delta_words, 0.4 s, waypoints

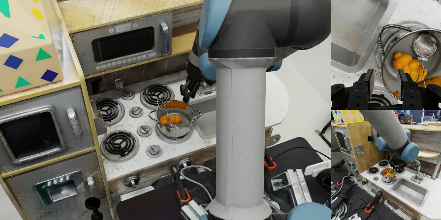R 82 926 893, -18 98 -2, -62 -13 -77, 29. Camera 1121, 0 75 67, 100 0 0

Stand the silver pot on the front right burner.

R right 29 up 79 near 32 tipaway 1 tipright 11 open 56
